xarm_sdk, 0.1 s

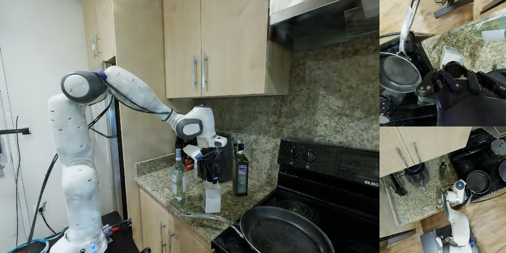R 496 -216 189, 11 -4 -99, 30 95 0, 55. Camera -39 -740 550, 61 78 -14, 79 -62 -2
arm.set_servo_cartesian([495.5, -215.8, 189.3, 180.0, 6.9, 162.7])
arm.set_gripper_position(531)

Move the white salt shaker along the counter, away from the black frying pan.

arm.set_servo_cartesian([498.5, -217.6, 190.4, 180.0, 7.5, 162.7])
arm.set_gripper_position(138)
